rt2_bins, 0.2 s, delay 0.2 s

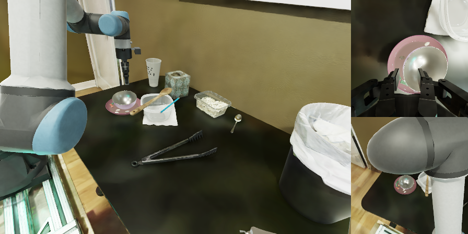R 484 315 138, -6 -13 -99, -42 -90 14, 32. Camera 117 -469 501, 56 60 -57, 76 -65 7

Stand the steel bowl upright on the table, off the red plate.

0 125 132 120 130 127 128 159
